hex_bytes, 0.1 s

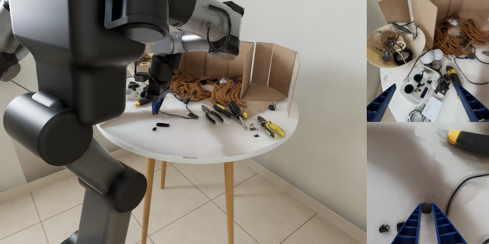R -108 497 970, -22 97 9, 43 1 90, 18. L -282 333 1175, 66 59 47, 60 -3 -80, 101. Camera 525, 0 49 87, 100 0 0

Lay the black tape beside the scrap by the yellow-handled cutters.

8148137C77F78067FAFFF800800800800800800000
